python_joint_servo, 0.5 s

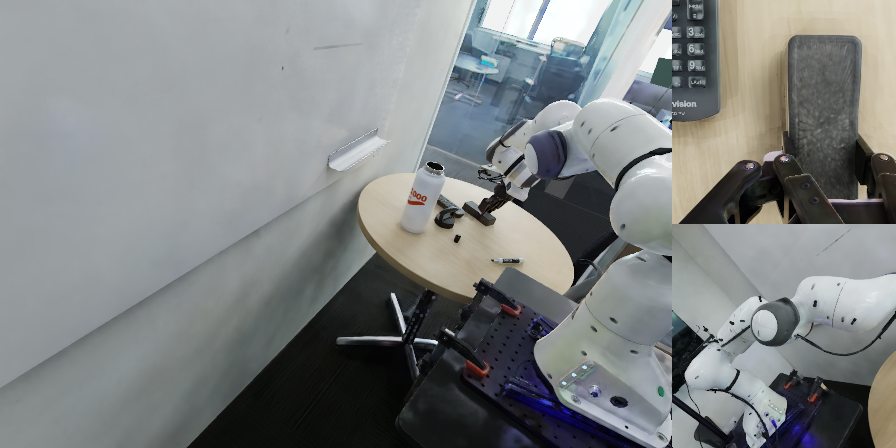R joints -48 82 -29 -56 59 136 105, 370 -697 18, 28 -8 -96, -33 -94 -1, 42. Camera 165 678 685, 42 -71 -56, -77 -61 19
arm.servo_j([-0.840, 1.424, -0.504, -0.971, 1.038, 2.379, 1.824])
arm.gripper.move(0.042)

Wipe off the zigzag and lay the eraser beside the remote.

arm.servo_j([-0.835, 1.446, -0.516, -0.937, 1.024, 2.386, 1.851])
arm.gripper.move(0.003)
